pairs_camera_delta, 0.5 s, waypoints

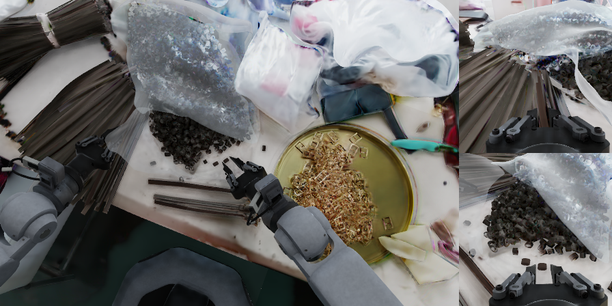R -4 22 887, -46 -44 77, 80 -59 14, 22. L -271 -57 896, 41 -62 67, 88 46 -12, 17. Camera 876, 0 -25 -97

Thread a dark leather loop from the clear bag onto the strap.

R: position x=-1 y=+1 z=+0 rotation rx=-0.7 ry=+0.1 rz=-0.4 grip=-18 | L: position x=+0 y=+0 z=+0 rotation rx=-0.6 ry=+0.0 rz=+0.4 grip=-17
